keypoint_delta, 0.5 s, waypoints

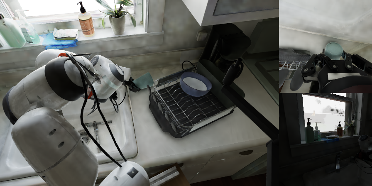R -20 809 700, 56 79 26, -42 0 91, 66. Camera 835, 0 78 62, 100 0 0

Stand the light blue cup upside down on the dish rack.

R500499498485500534518500462
